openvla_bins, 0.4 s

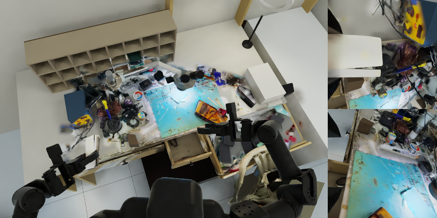R 185 97 1156, -78 2 63, 62 -15 77, 80. L -337 211 1075, 34 -28 90, 86 -29 -42, 70. Camera 1222, 2 -41 -91

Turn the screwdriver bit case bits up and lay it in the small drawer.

119 136 120 125 113 153 217 163 117 127 133 151 123 80
